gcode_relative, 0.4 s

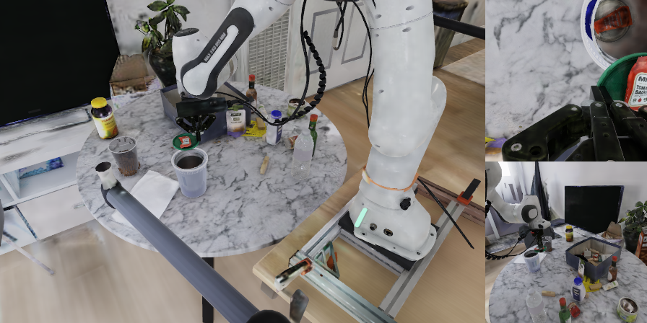R 554 160 166, -1 0 -100, 51 86 -1, 2. Camera -185 681 827, 54 -53 -65, -70 -71 0

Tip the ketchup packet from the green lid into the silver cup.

G91 G1 X0.0 Y-0.4 Z0.0 A0.0 B0.0 C0.0 S0.0
